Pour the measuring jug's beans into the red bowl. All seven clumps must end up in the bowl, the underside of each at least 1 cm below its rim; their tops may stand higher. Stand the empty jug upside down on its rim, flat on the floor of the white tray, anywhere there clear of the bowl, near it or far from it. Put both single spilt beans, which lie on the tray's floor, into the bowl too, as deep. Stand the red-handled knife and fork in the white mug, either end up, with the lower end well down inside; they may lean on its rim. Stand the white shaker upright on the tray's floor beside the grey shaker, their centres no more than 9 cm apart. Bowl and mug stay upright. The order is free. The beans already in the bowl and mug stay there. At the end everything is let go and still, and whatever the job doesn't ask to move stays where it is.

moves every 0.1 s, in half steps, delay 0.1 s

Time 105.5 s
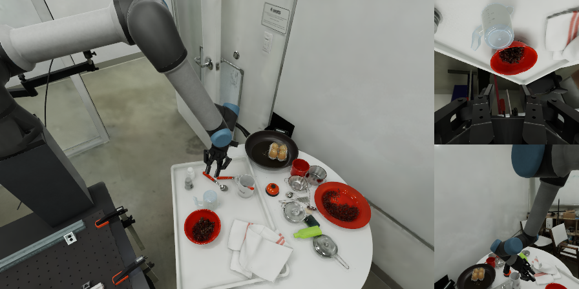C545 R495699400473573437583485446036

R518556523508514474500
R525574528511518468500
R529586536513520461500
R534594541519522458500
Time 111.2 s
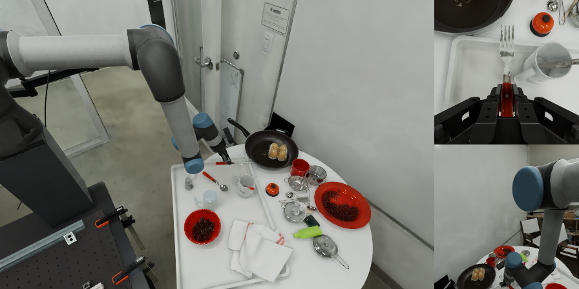C545 R516715434541591500525489404013

R506358501484474523490
R506356501483474521490
R506406501490482512490
R507456503495492505490
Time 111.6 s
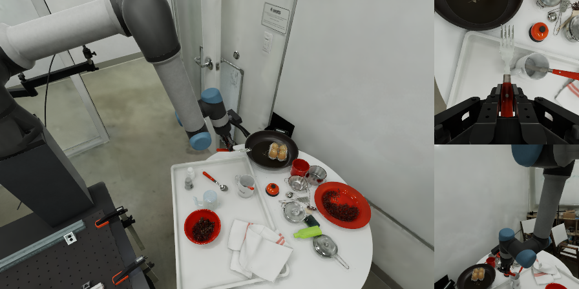C545 R516691434528596496542484411013

R505494503
R504494501
R504492501
R504492501
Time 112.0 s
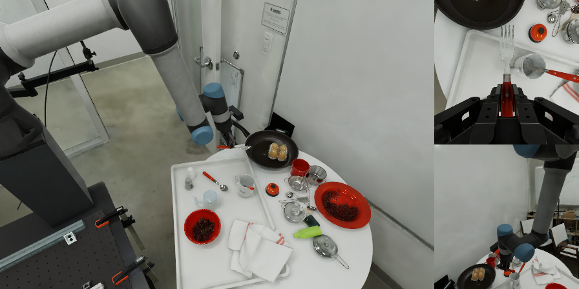C545 R516689434526596495544483412013

R504494501
R504496501
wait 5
R504502497498498500490
R510512488493494505490
R520524474486486511490
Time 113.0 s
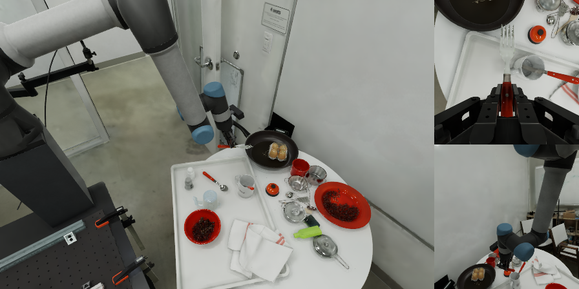C545 R517688434527596494544483412013

R529536458477478518490
R533544445472472523490
R535546435467466530490
R534546429466462535490
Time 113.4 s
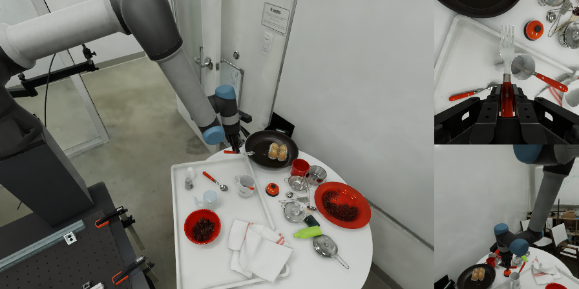C545 R523693427517597484558477422013

R533540423466458538490
R529534422469458542490
R523526421471458544490
R519518425475462543490
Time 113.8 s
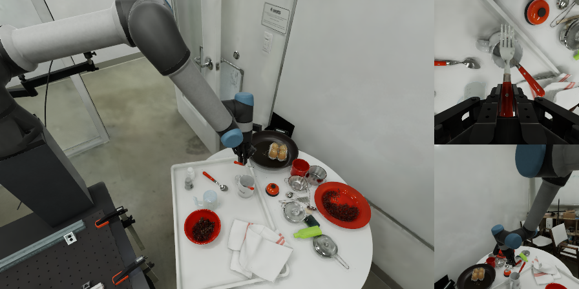C545 R530698414501594466581480445013

R514512432479466540490
R510508443484470535490
R504508457487476529490
R499508470493486519490
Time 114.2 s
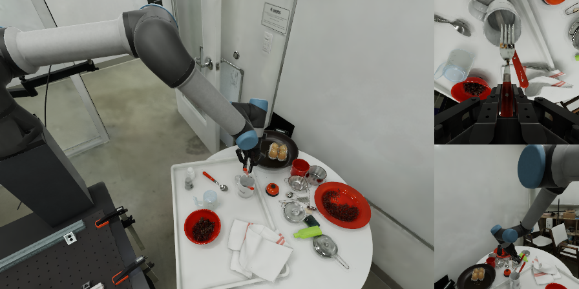C545 R534698403488588454594495466013

R495510485496494511490
R491512494
R491512497
R491512497
